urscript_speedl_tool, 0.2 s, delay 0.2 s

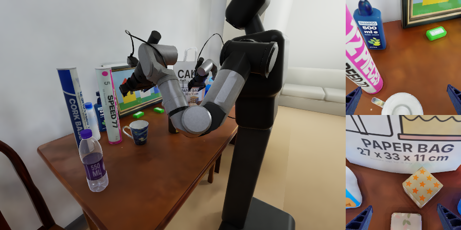R 174 342 1293, -20 70 69, 97 7 21, 78. L -183 205 732, -49 60 64, 78 -4 63, 103. Camera 476, 0 40 92, 100 0 0

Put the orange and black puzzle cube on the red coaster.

speedl(in_tool([-0.004, -0.002, 0.076, -0.74, -0.04, 0.84]), a=5) # right
rq_move(63) # right
speedl(in_tool([0.000, 0.000, 0.000, 0.00, 0.00, 0.00]), a=5) # left
rq_move(0) # left
